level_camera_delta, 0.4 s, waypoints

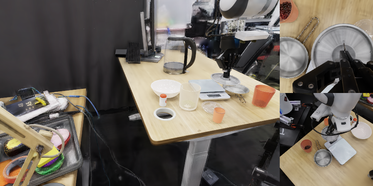R 374 275 653, 4 98 -17, -91 -4 -41, 4. Camera 411, -1 48 88, 100 2 0

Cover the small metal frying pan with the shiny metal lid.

R583554597503459497496
